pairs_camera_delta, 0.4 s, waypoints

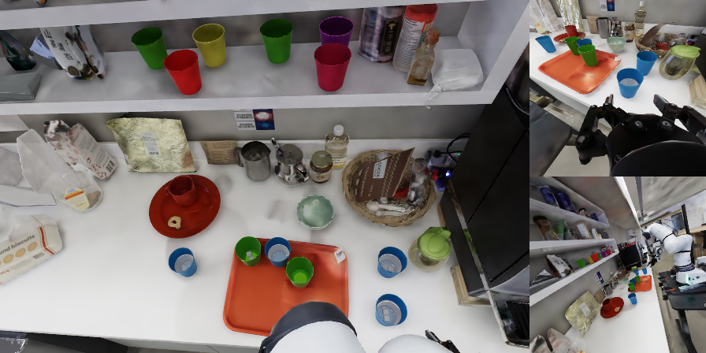R 357 401 821, -25 -35 90, 93 -34 13, 88. Camera 1029, -11 -56 -82

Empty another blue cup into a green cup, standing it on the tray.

position x=+1 y=+0 z=+5 rotation rx=+1.2 ry=+0.2 rz=-0.1 grip=-1
